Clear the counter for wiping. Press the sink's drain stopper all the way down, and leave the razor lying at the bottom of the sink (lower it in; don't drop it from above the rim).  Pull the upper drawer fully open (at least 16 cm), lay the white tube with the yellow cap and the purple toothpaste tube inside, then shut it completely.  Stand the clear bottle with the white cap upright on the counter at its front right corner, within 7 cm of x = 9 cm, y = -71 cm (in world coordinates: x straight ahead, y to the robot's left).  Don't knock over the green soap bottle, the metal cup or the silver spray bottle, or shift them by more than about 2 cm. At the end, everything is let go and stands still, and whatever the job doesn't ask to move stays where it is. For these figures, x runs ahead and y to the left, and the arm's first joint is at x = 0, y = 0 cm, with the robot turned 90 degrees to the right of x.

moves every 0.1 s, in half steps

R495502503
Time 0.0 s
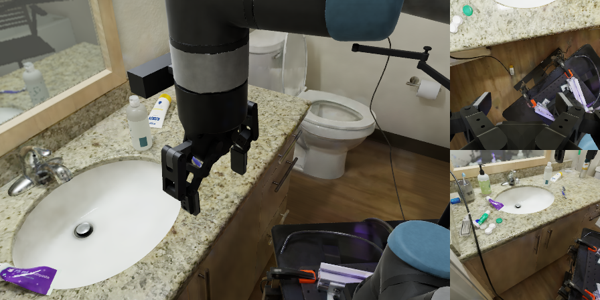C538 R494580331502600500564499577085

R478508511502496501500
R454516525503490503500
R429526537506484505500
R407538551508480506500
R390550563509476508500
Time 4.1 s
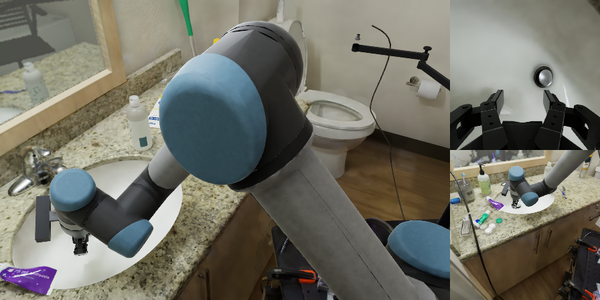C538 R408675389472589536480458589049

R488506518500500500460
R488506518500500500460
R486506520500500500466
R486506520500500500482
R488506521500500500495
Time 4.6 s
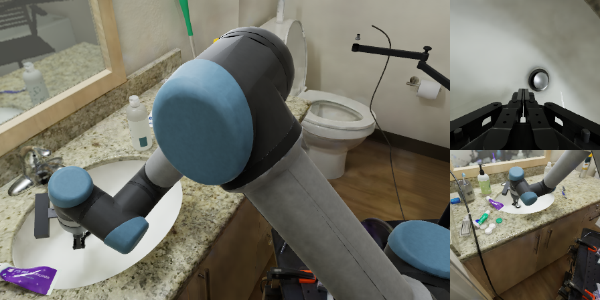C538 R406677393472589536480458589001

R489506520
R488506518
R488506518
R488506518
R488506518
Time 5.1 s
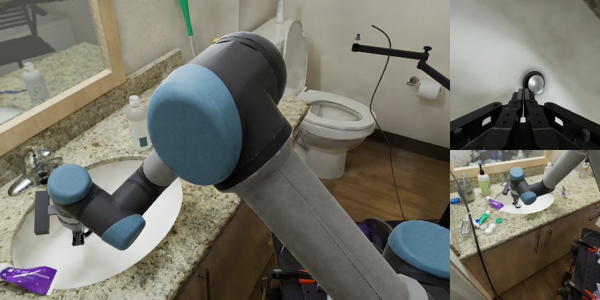C538 R403678397473589536480458589001

R486506520
R486506520
R486504520
R488504518
R488506518
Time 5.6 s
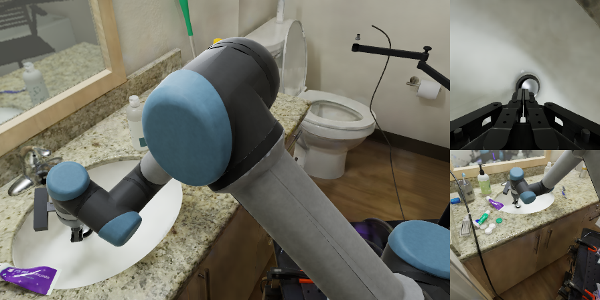C538 R401680401473589536480458589001

R489506520
R486506520
R486506520
R488506518
R489506520
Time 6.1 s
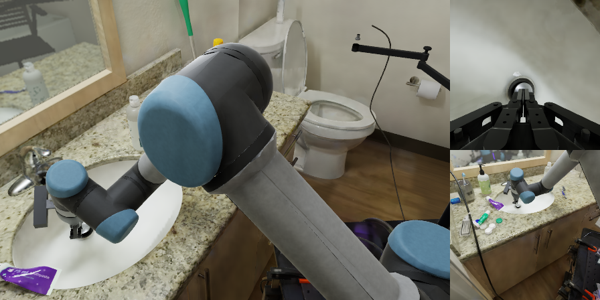C538 R399682405473589536480458589001

R489508520
R489510517
R490514512
R491516511
R492514509
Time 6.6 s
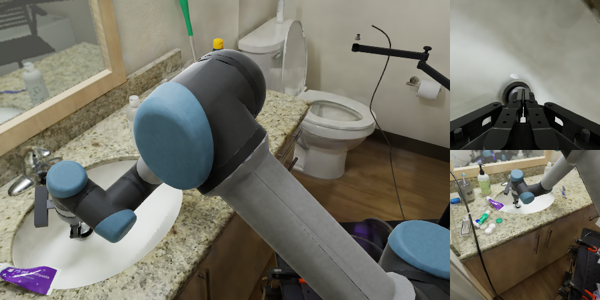C538 R397685407473589536480458589001

R494512508
R496508505
R496508505
R497504503
R497504503
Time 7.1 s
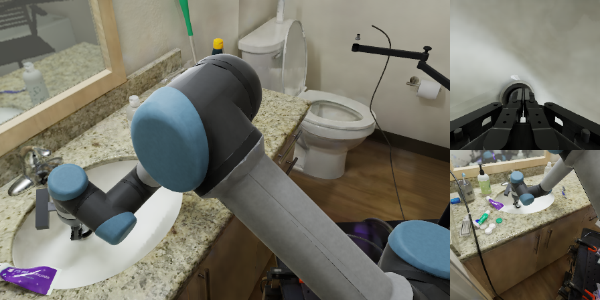C538 R397688408473589536480458589001

R497502503
R497504503
R497502503
R497502503
R497502503
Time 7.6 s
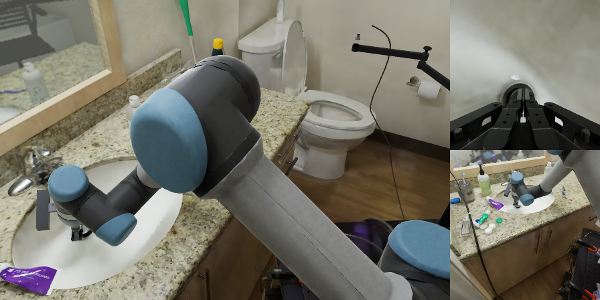C538 R396689408473589536480458589001

R497504503
R499504502
R499504502
hold
R499504502
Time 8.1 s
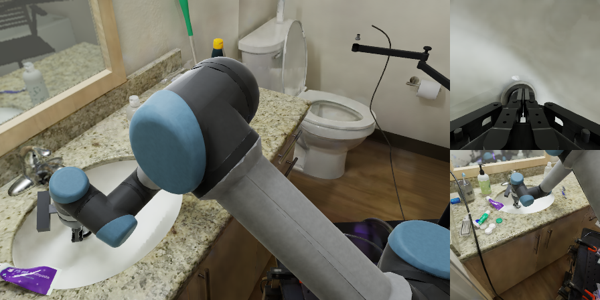C538 R396690408472589536480458589001

R499504502
R499506502
R500500500
hold
R501498498
hold
R511472493
R520446488
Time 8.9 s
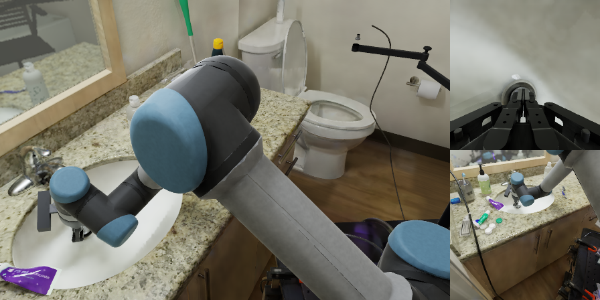C538 R398688407473589536480458589001

R544418474
R560410467499502502499
R567398464495510503537
R561394472491518505537
R556388481486526504536
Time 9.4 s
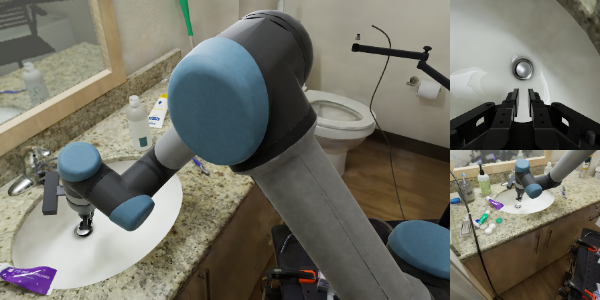C538 R411667400474590534487462591020

R555386486483532505524
R553384489481536505511
R550386489481538505500
R531426494487524503500
R513464497496510502500
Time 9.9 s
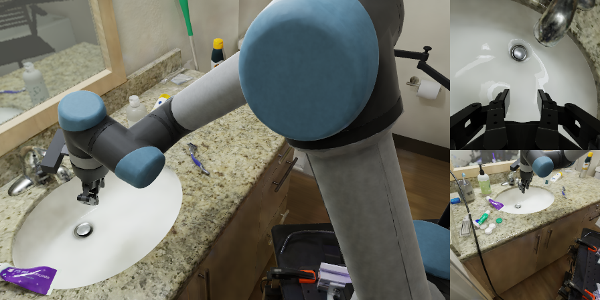C538 R421647398480594528510474596038

R499494502
R499494502
R499494502
R499494502
R499494502
R499496502
hold
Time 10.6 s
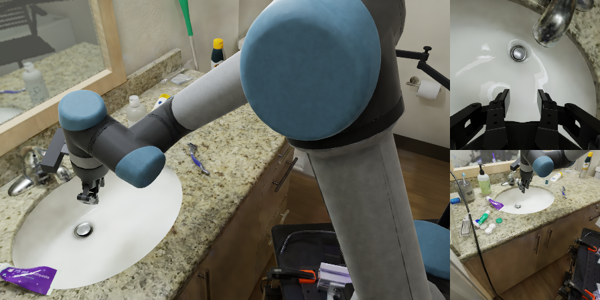C538 R421646398479594528510473596038

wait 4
R511498512497506500500
R544496541490524500500
R589494577480550499500
R635492604471574497500
R667490612467590496500
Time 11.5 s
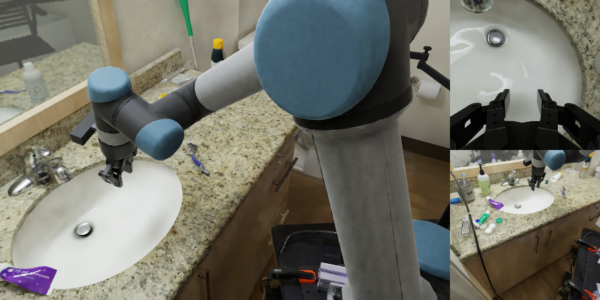C538 R439644412488597521541485590038

R684486603465598495500
R684484585467598496500
R668484559470590496500
R635488537475572495500
R587494516483546496500
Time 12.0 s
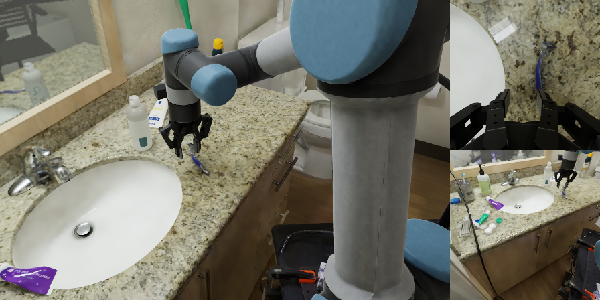C538 R475640429499600502589500545038

R539500506491522498500
R511502499498506499500
R503504497
R501504496
R501504496
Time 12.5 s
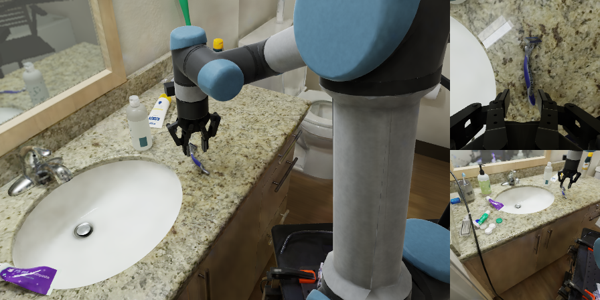C538 R478640429500600500592500540038

R500504497
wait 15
R502506504500498500500
R502512507500494500500
R502518510500492500500
R504518511500492500500
R504520511500494500500
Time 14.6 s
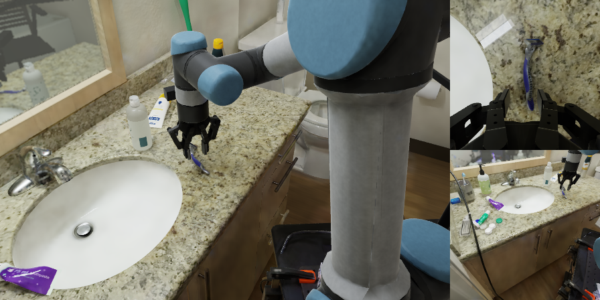C538 R478644430500600500590500544038

R504518511500492500500
R503518513500492500500
R504518514500492500500
R504520511
R504520508500496500500
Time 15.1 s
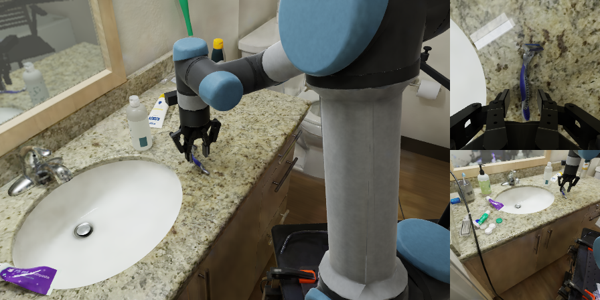C538 R479648432500600500587500549038

R502518504
R503516503
R502514501
R502512501
R502508501
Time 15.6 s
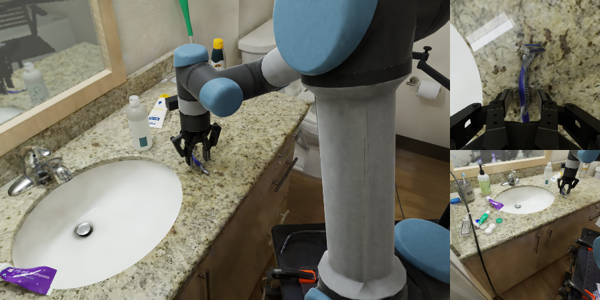C538 R479652433500600500587500549038

R502506501
R502506501
R500506503
R502506501
R502504501
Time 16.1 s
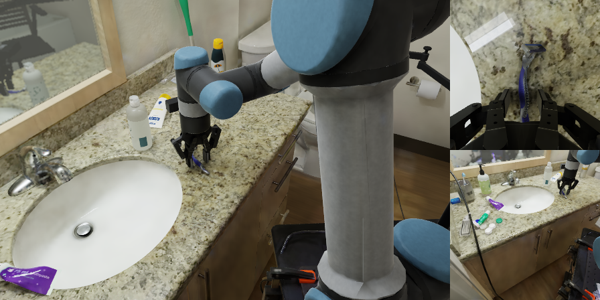C538 R479653433500600500587500549038

R502504501
R500504503
R500504503
R502504501
R502504501
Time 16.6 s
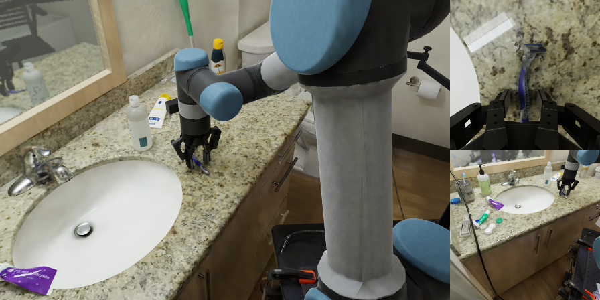C538 R479654433500600500587500549038

R502506501
R500504503
R500500500
hold
R500498500
hold
R500492500500500500462
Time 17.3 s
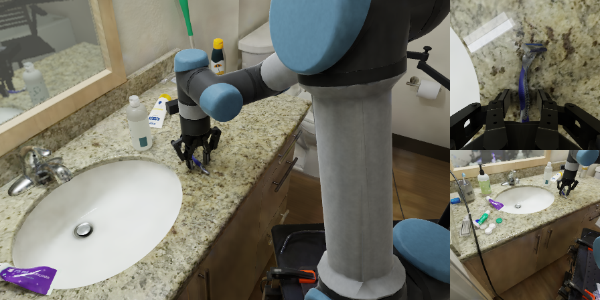C538 R479654432500600500587500549038

R500486500500500500462
R500488500500500500463
R500492503500500500478
R500494503502500501488
R500494503502500501488
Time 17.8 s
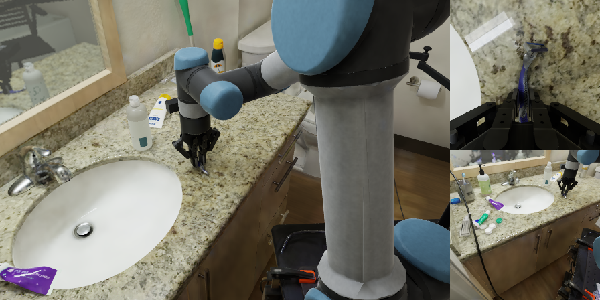C538 R479653432500600500587500549013

R488464498500504503488
R479432494501510506490
R452406479501522511490
R434402467503532518490
R419402460501540521490
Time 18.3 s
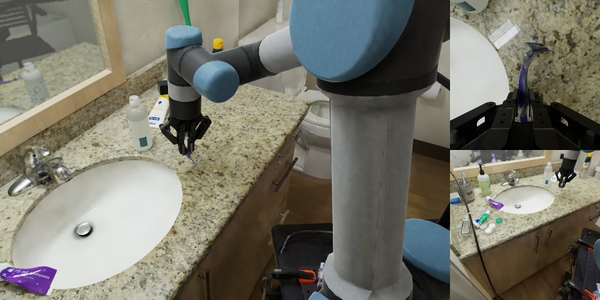C538 R470638428493600501593506536013

R422402460501540521490
R449436477500524513490
R478468490501510506490
R499494502
R499496502
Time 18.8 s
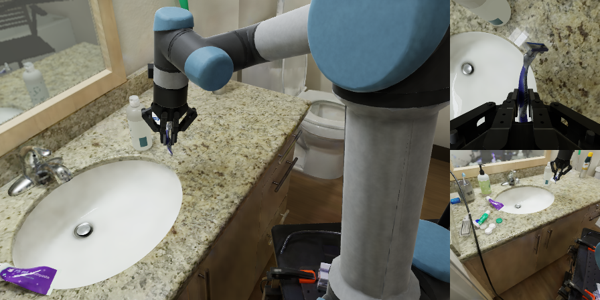C538 R462628424486599502597513522013

R499496502
R499496502
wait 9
R490506500
R466528498500506503490
R428560493502514507490
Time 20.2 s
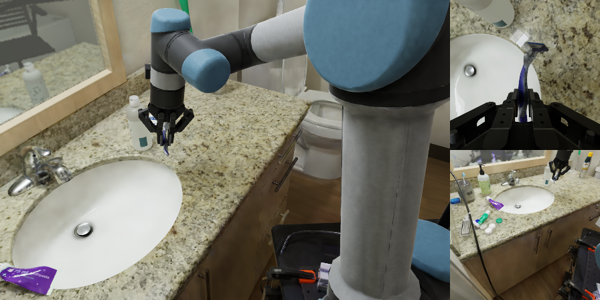C538 R458630424485599503597514520013

R393592483501522511490
R370618467500526513490
R358638449496528515490
R359650429495528516490
R367652416492528517490
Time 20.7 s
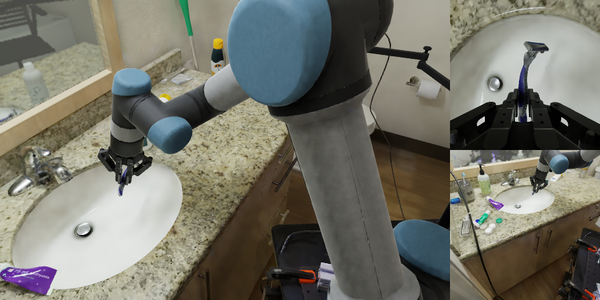C538 R429657415474596507597526500013

R385644407490526515490
R407626409490522512490
R433602420492518509490
R462568446495512506490
R486534473497506503490
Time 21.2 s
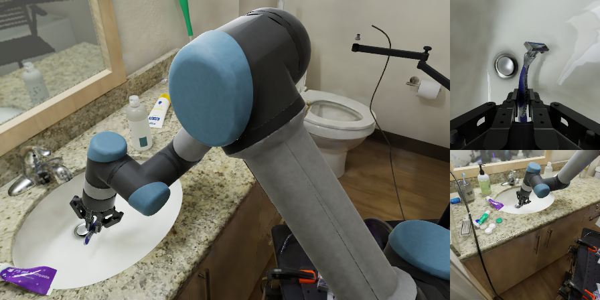C538 R411680399466594506593534484013

R498512490
R502508494
R502508494
R503508497
R503506497
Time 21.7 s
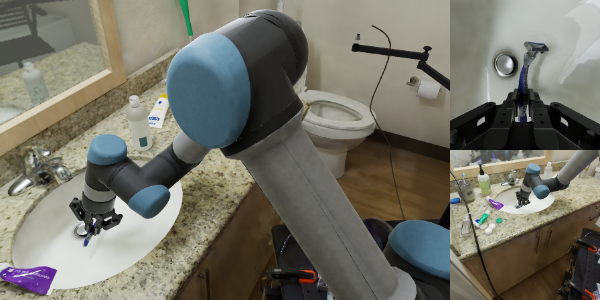C538 R411680398466594506592534484013

R501504498
hold
hold
hold
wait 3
R500508500
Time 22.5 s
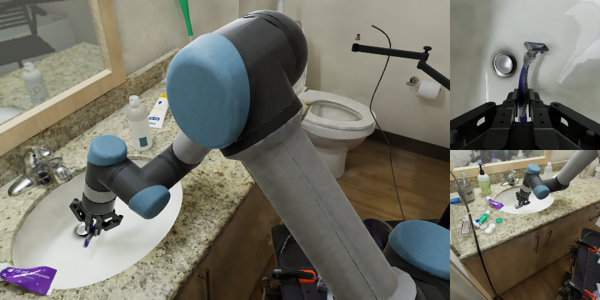C538 R411681398466594506593534484013

R500516500
R500520500
R500520500
R499512502500500500522
R499506502500500500522
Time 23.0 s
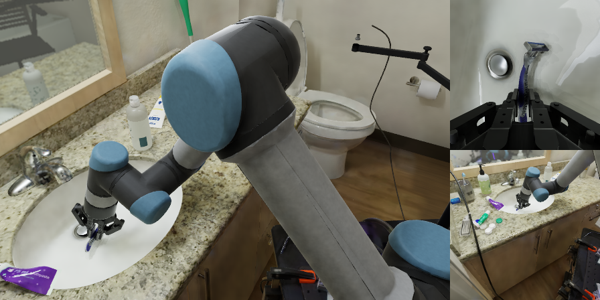C538 R411685398467594506593534484017

R499498502500500500522
R500498500500500500513
R510470498
R520440498
R537406496499500494540
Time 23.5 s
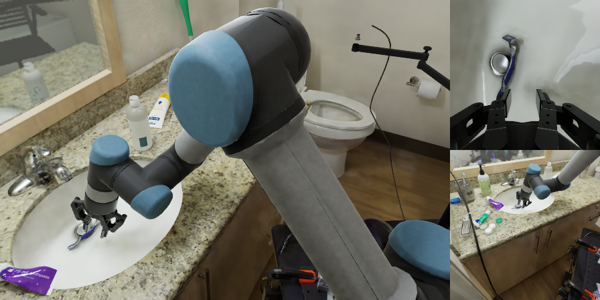C538 R414679397467594505593533483034

R545394498499500489540
R554386500497500482540
R556388501496500479538
R554388503496500476525
R554388503498498477513
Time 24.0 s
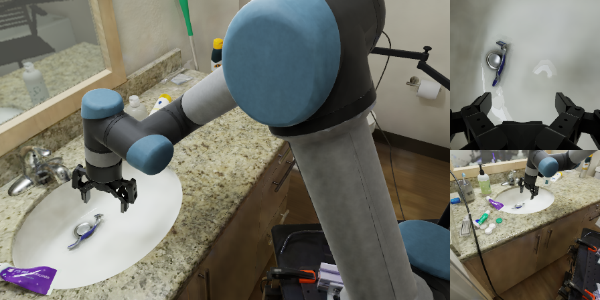C538 R426655397482598502597518483085

R533426504499500486500
R515466504
R499496504
R499496502
R499496502
R499496502
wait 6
R500494510
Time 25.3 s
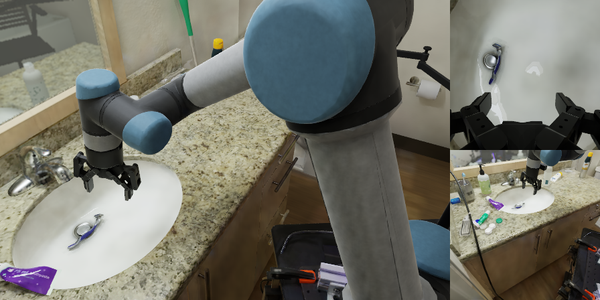C538 R429648397487599502598514483085

R494480536500500497500
R488458575501500496500
R486438610501500493500
R493424633499500492500
R503412646499500489500
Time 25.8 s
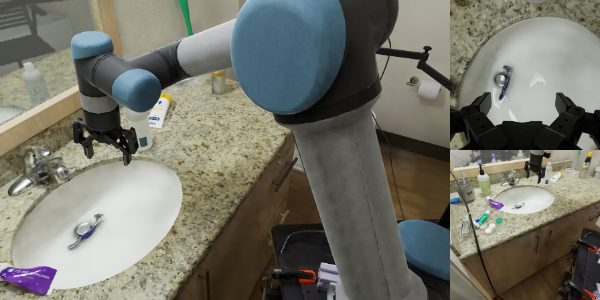C538 R426635418491600503598510483085

R516404649497500487500
R526402642497500487500
R536408627496500489500
R538422605496500492500
R537440579496500492500
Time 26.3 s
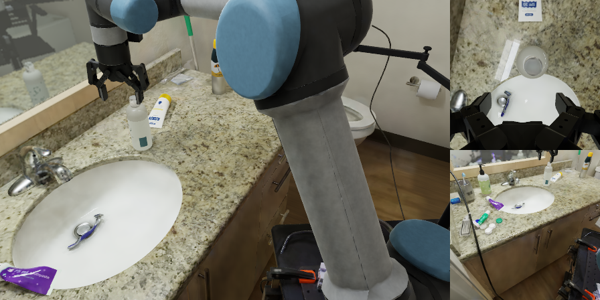C538 R433612447498600501598502483085

R525464549497500495500
R512490520
R503504505
R500510500
R500508500
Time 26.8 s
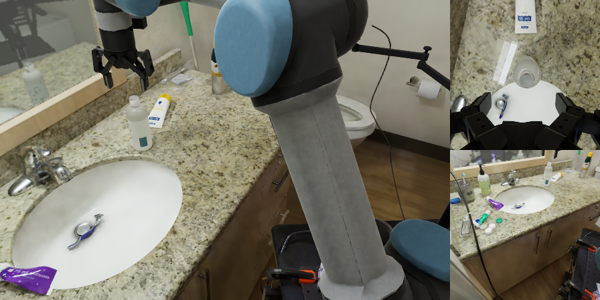C538 R435609452500600500598500483085

R500508500
R500506500
hold
hold
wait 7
R502510504
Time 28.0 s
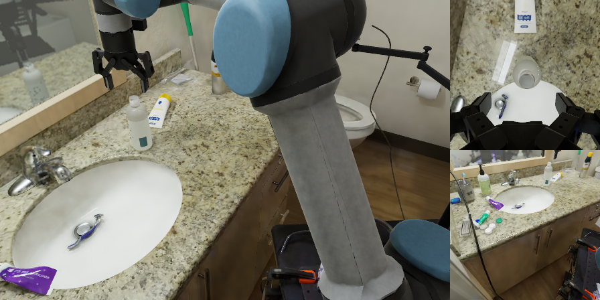C538 R435610452500600500598500483085

R505518509
R507526513
R507526513
R506526512
R507526511
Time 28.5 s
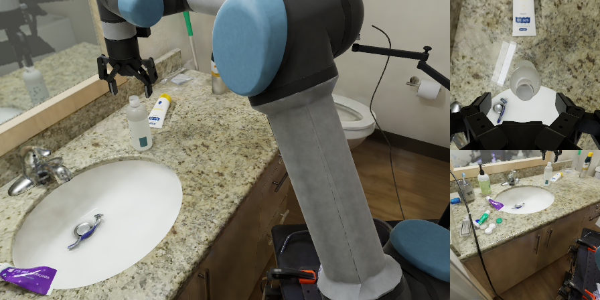C538 R436615454500600500598500483085

R505528509
R504528508
R502530504
R502530504
R502530501
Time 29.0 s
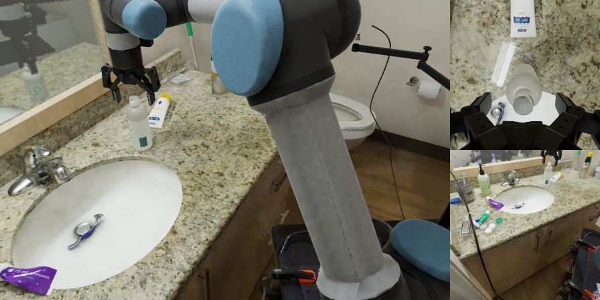C538 R437622456500600500598500483085

R502528501
R500528500
R500530500
R500530500
R500530500
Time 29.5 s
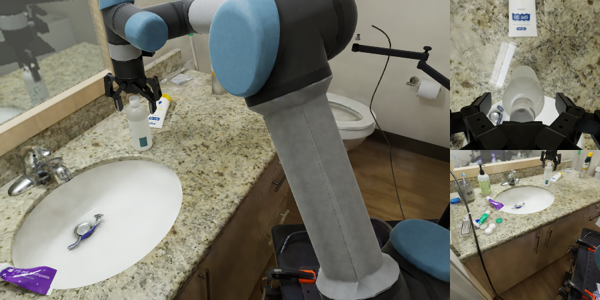C538 R437628456500600500598500483085

R500518500500500500460
R500508500500500500460
R500500500500500500460
R500500500500500500460
R500500500500500500460
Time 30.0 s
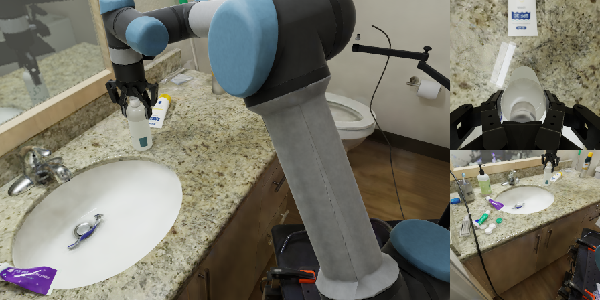C538 R437630456500600500598500483053

R500500500500500500460
R500500500500500500460
hold
R503476503
R507452503
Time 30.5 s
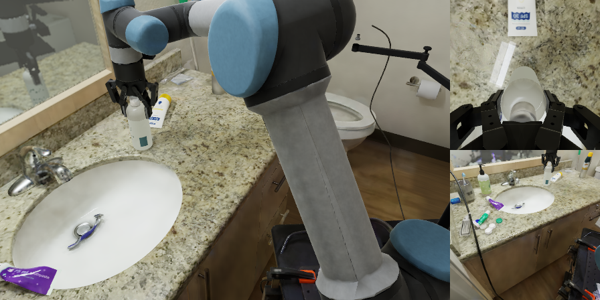C538 R437628456500600499598499483053

R527428514500498500490
R544420522
R557416531502496501490
R557416531
R538442520
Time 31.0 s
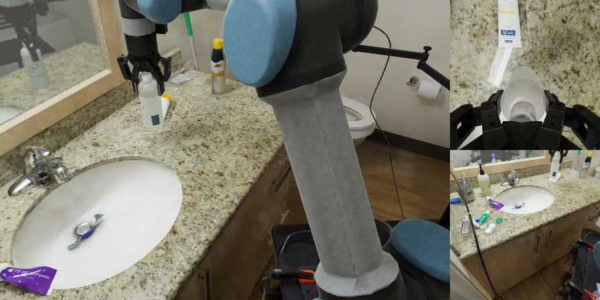C538 R448613461501600499599499485053

R515468510
R499488502
R499488502
R500490500
R500490500
R500492500
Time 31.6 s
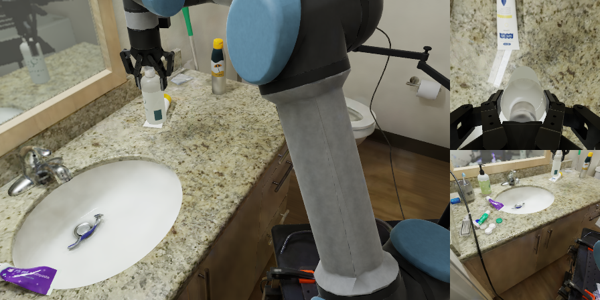C538 R449611461500600499599500485053

R499494502
hold
hold
hold
hold
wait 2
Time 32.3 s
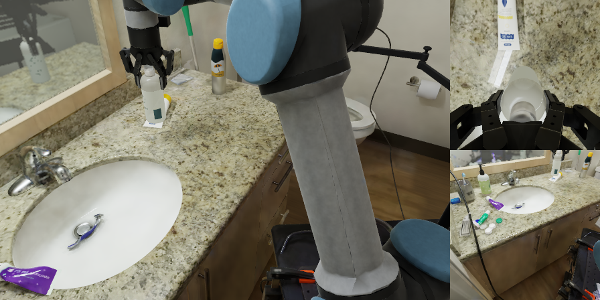C538 R448611462500600500599500485053

hold
hold
R517504517
R569510561500498500490
R642522620
